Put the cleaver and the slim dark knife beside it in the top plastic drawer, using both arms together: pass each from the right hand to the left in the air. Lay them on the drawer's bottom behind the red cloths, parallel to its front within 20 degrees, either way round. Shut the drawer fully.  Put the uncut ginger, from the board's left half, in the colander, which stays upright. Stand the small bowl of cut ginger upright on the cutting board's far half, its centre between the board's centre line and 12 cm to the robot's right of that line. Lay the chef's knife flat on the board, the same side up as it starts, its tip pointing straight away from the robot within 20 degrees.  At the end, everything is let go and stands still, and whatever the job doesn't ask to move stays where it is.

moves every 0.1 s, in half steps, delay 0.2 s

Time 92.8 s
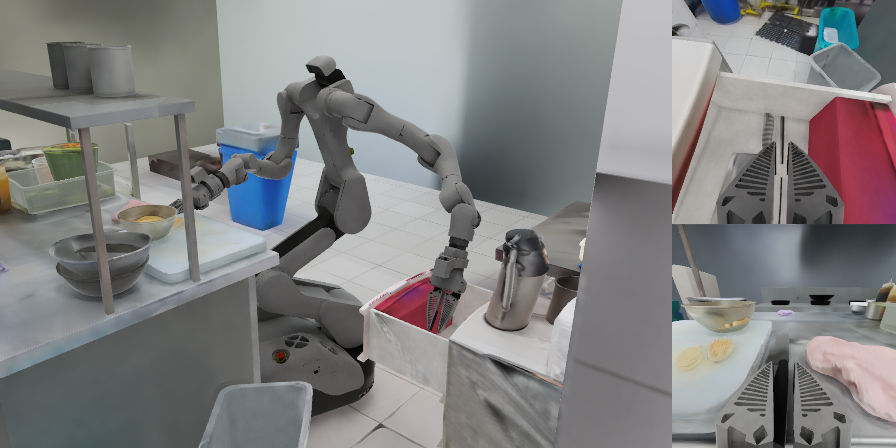C520 R358672717437531429425500566035e454662849 L575723625474590466417497556020e591606727 E500533

L500486504
L498486504
L498488504
L498488504
L498488504
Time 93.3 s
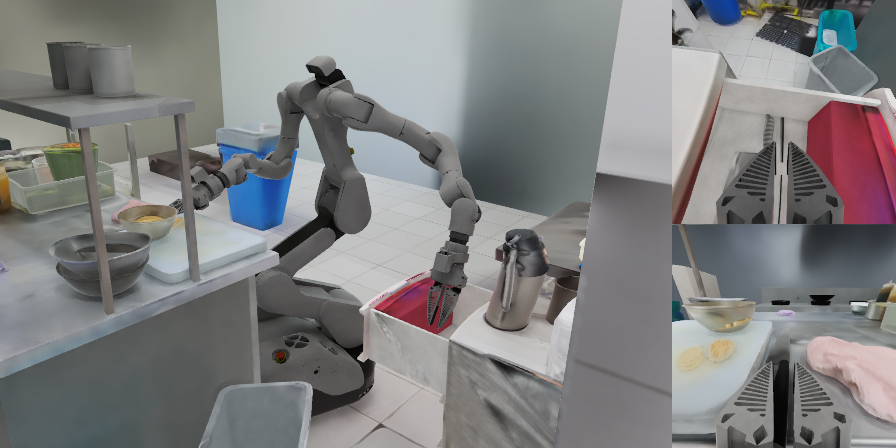C520 R358672717437531429425500566035e454662849 L576720625474590466417497556020e592604728 E500533

L498488504
L498492504
L498496504
L498498504
L498498504
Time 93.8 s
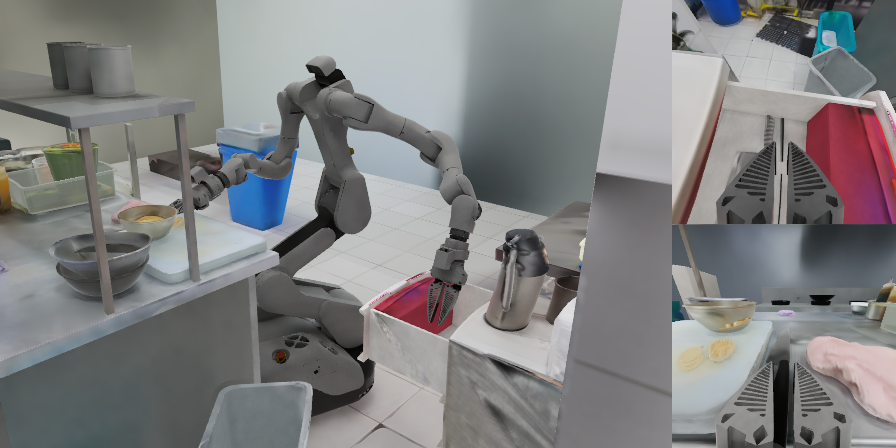C520 R358672717437531429425500566035e454662848 L576718625474590466417497556020e592603729 E500533

hold
hold
hold
R500498500500500500465
R500498500500500500464
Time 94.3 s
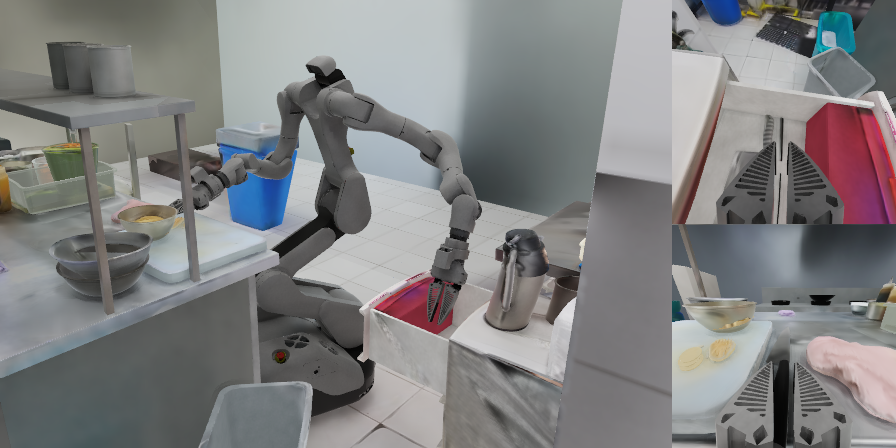C520 R358672717437531429425500566035e454662848 L575718626473590467417496555020e592603729 E500533

R500500500500500500479
R500500500500500500479
R500500500500500500479
hold
hold
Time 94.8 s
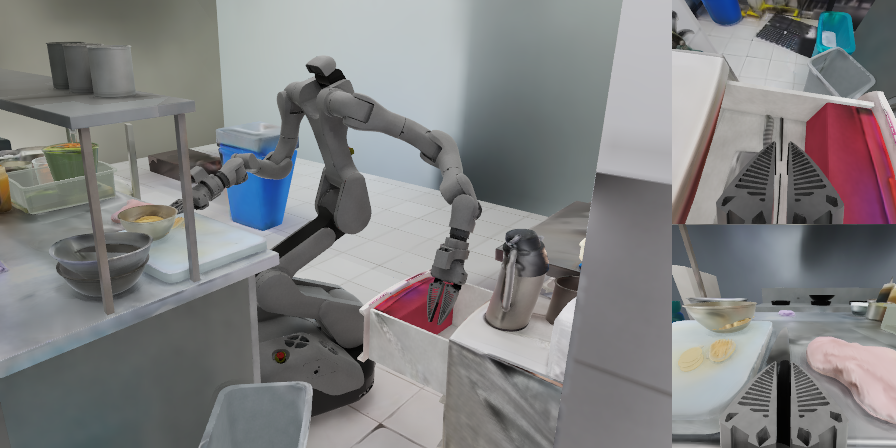C520 R358672717437531429425500566021e454662849 L575718626473590467417496555020e593603730 E500533

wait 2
R501488503499500502490 L498488504499500497479
R500476504495500504490 L495478509497500496479
R505454507490500511490 L491464520497502494500
R511440508485500512490 L490454531495502493500
R523430503482498513490 L484456543494502490500
R531426501483496516490 L479460552493504487500
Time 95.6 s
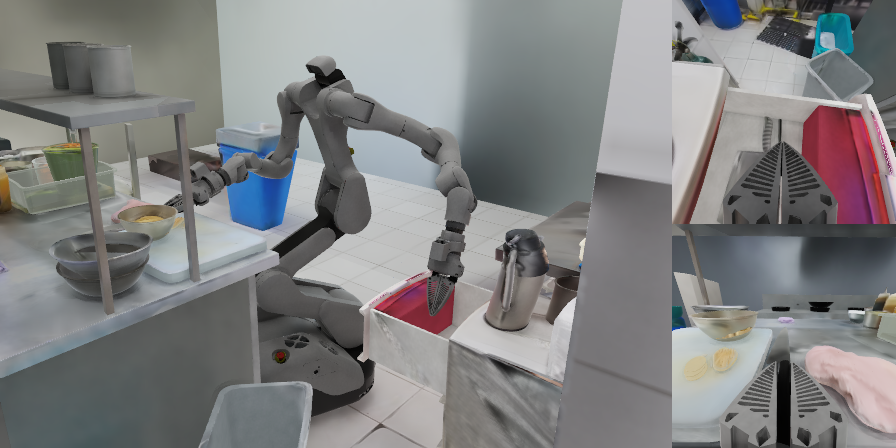C520 R359661718435520427425499566021e456661852 L572709630477590463418502557000e594601738 E500533

R540436494485496512490 L473474560491504486500
R545446488485496510490 L471486564491504486500
R530464491490498506490 L479494548494502490500
R532476487493500505490 L483496545494502490500
R545478479494498506490 L475498555491504486500
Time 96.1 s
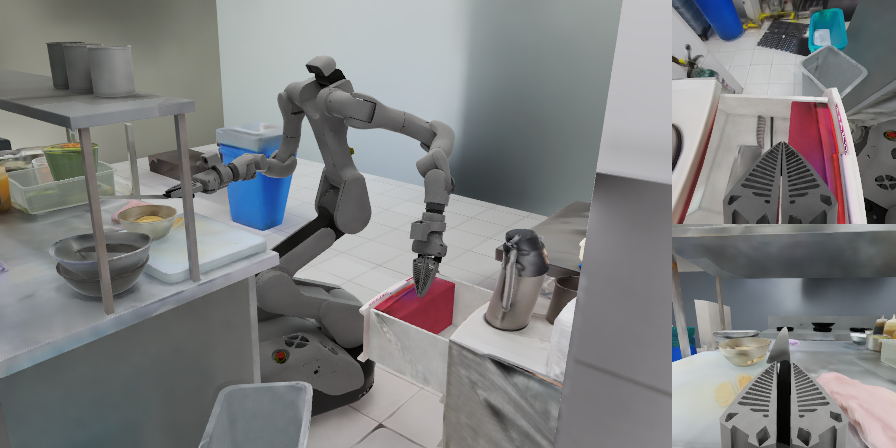C520 R368647715436505423423499564021e460661855 L565704643484589458420514559000e595599754 E500533

R543482480494498503490 L478500550492504489500
R542486477 L478498550492502489500
R552492471 L474496554490504485500
R544496471 L474496550490504488500
R543496471500500500490 L477496547492502489500
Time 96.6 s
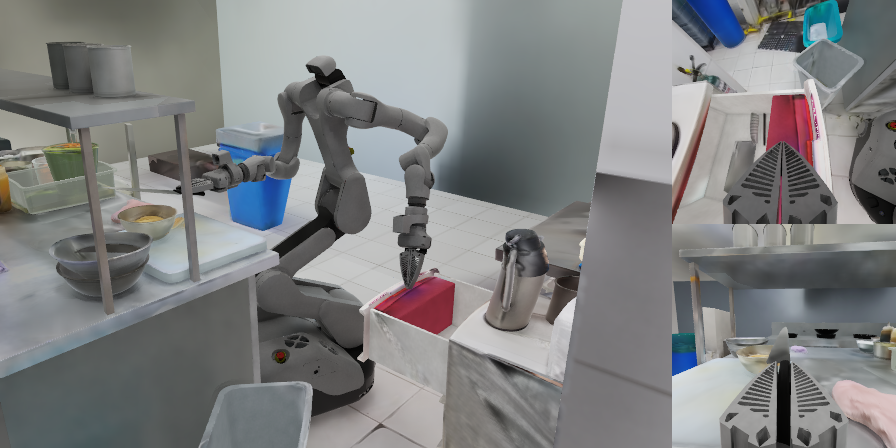C520 R380644709437502422422499563021e464662853 L557704656491588453424525560000e593599766 E500533

R550496465 L473498551491504486500
R543498471 L478498545492504489500
R543498471498500499490 L480502537493502492500
R550498465 L478508538493502492500e501474507
R544496469 L479506532493502492500e506472497
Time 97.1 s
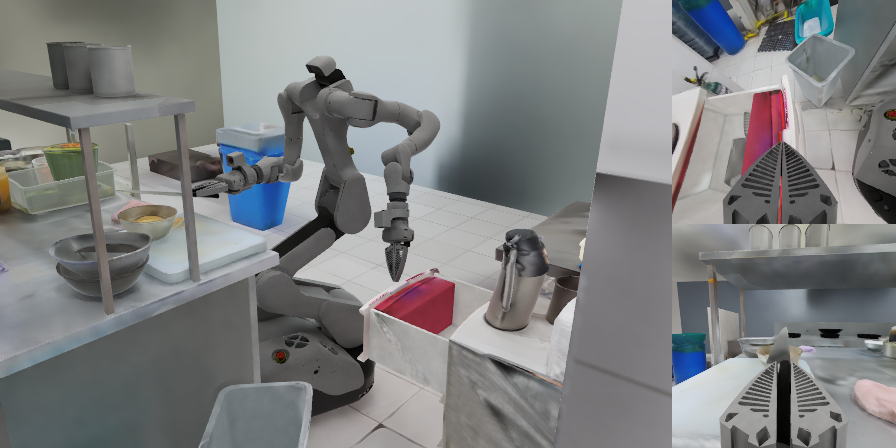C520 R394644699438502421421499562021e469662847 L549705670497585447429535561000e590596776 E500533

R544498469503498499490 L485516524497502494500
R551504464 L487526516496502495500
R544504469504500497490 L491524509496502495500
R538514466507500495490 L499524502e509504480
R540522458509498491490 L504528493e510506476
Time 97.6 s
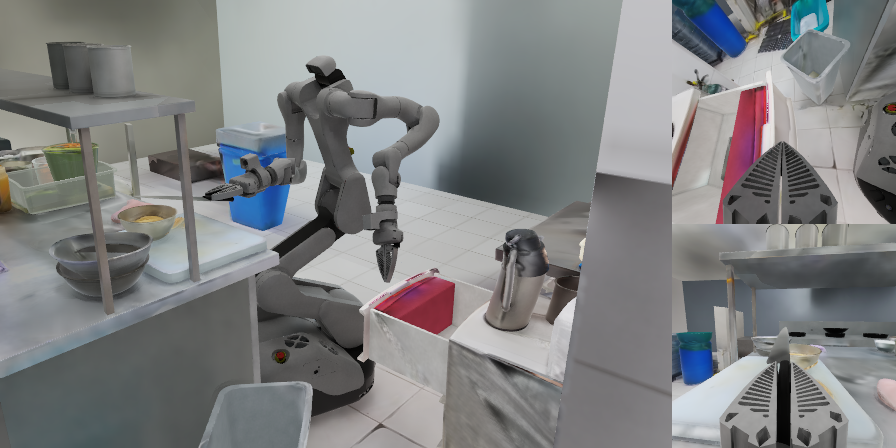C520 R407645691440505420420499560021e474661839 L545711676500584445431540560000e590595775 E500533

R533522463508498493490 L502526496
R523532465512500490490 L504518493
R519548460516498486490e524486447 L507514486
R515536467513498489490 L507510488
R498538470512500490490 L507504486
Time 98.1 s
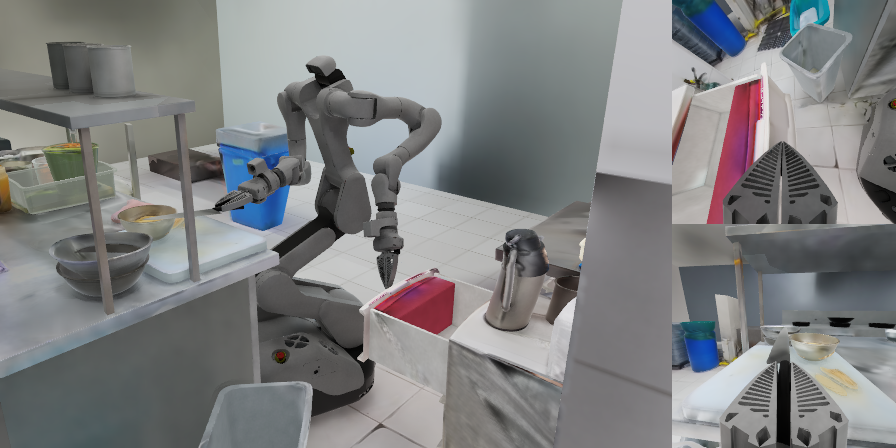C520 R415653682442518420419499559021e478660830 L547716675501584445431540560000e591596772 E500533

R487550464515498488490 L513502480e509492482
R485538469512498490490 L517502477e509490480
R487522477507500495490 L526498473
R491514486 L537498465
R495506493 L544500460
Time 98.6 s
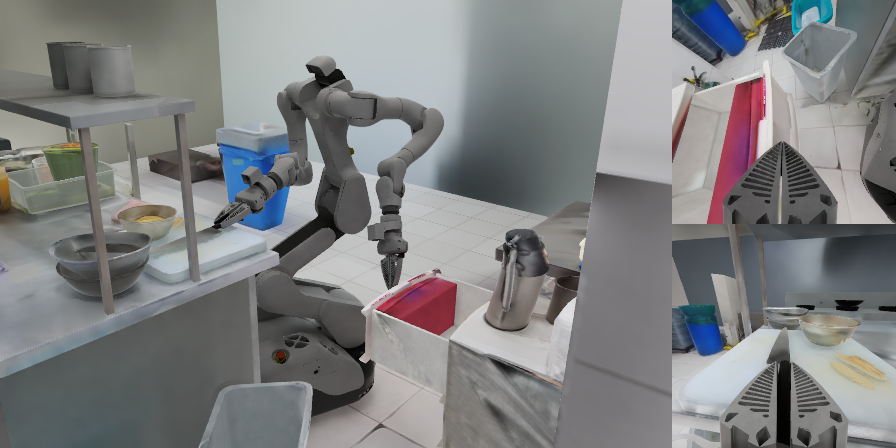C520 R413662675445530422419499558021e479657820 L550716671500584445431540560000e593595769 E500533

R496502498 L550500452
Re484504501 L551502450
Re482504500 L540502458
R495498502 L540502458
L545500454
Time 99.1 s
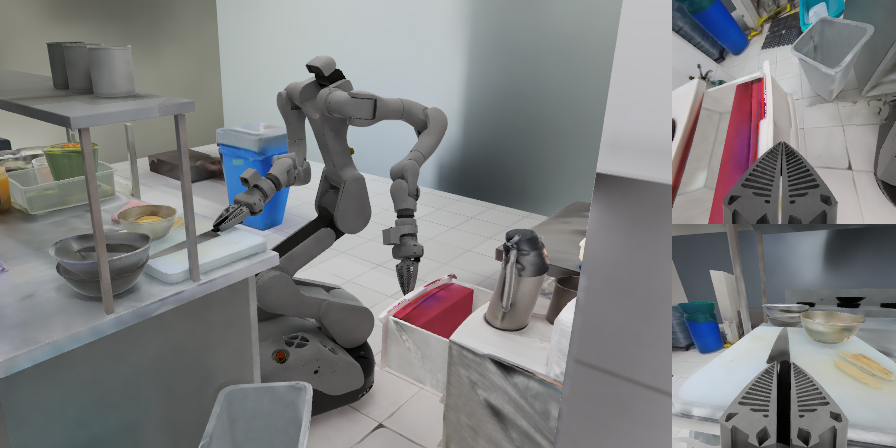C520 R412663674445531423418499558021e478657819 L563716660501584445431540560000e594593765 E500533

L550500447
L550500447
L551500446
L551500446
Re482504500 L551500446
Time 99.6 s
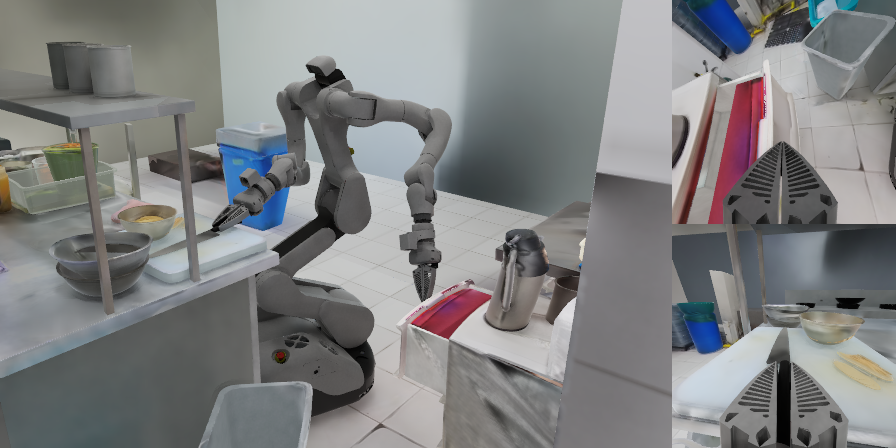C520 R412663674445531423419499558021e476657819 L577716647500584445431540561000e596592757 E500533

Re482504500 L550500447
L549500447
L549500447
L549500447
L545500449
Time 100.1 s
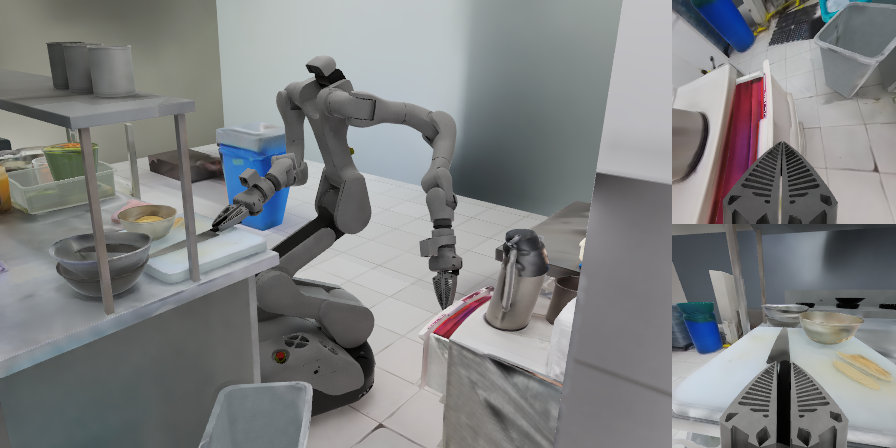C520 R412663674444531423419499558021e475657819 L589716636500584445431540560000e597593750 E500533

L525500470e497514485
L518500474e498514487
Re487502500 L524500472
Re487502500 L528498469
L523498474
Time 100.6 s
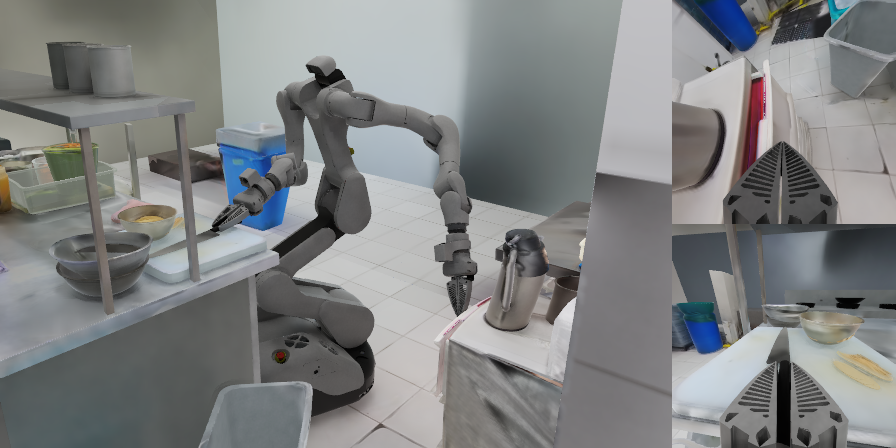C520 R413663674445531423419500558021e474657819 L597717628500584445430539560000e596595744 E500533

L517498480
L514498482
L511498483
L510498485
L509498487
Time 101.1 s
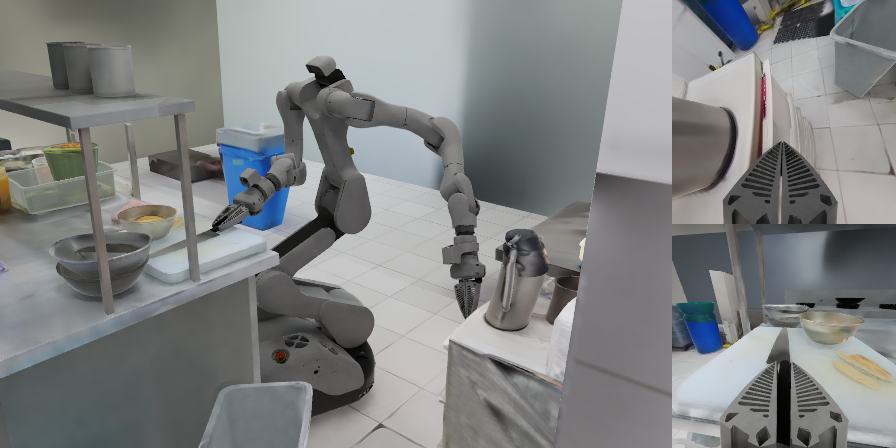C520 R412663674445531423419499558021e473658819 L601717625500584445430539560000e596595741 E500533

L509498487
L507498488
L506498489
L506498489
L505498491
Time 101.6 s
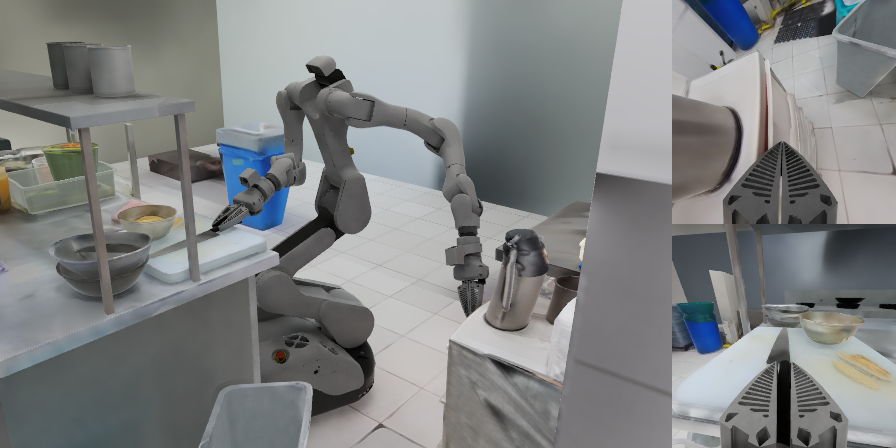C520 R412663674445531423419499558021e473658819 L602717623500584445430539560000e596596739 E500533

L504498493
L504496493
L504496493
L504496493
L504496493
L504498493
L506496494
L506496494
L505498496
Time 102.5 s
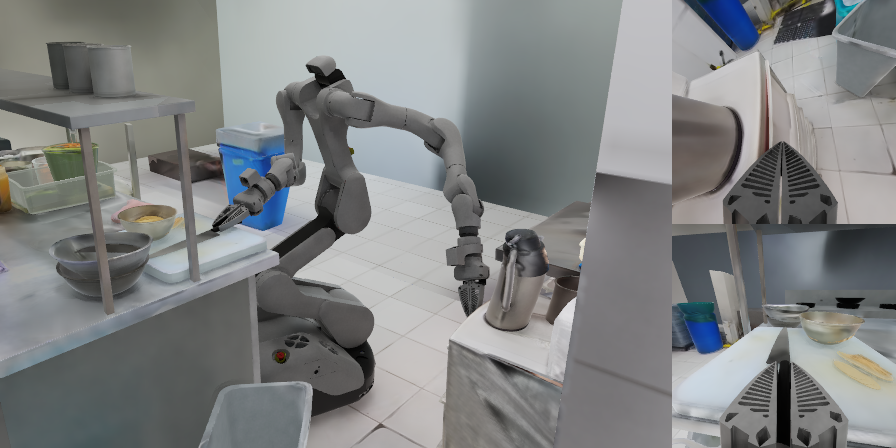C520 R412663674445531423418499558021e473658819 L602717623500584445430539560000e596596740 E500533

L505498496
L507496495
L507496495
R500500500501500498524 L496494503
R500500500501500498524 L489492512
R499500502500500500520 L473480529
R499504502 L464468542
L475478530
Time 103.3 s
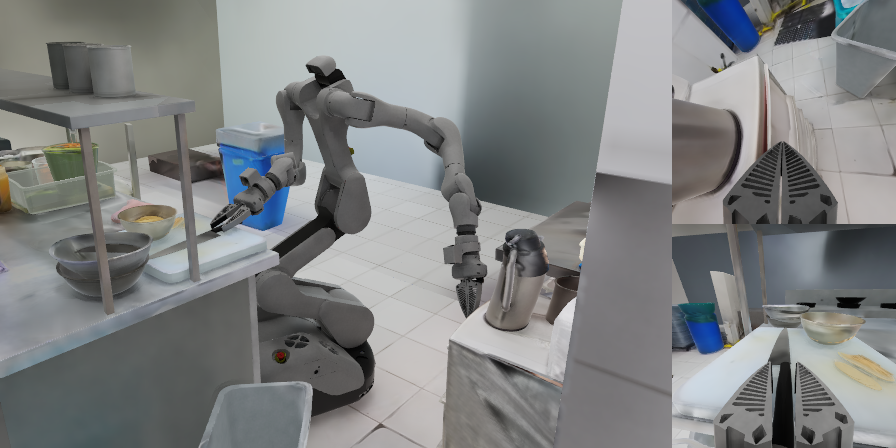C520 R413663674445531422418500558042e473658819 L599714625500583444431540560000e596594742 E500533

R504490505 L481474528
R507478508 L469458533
R507480508 L474466532
R514468516 L485476524
R521452525 L488478518
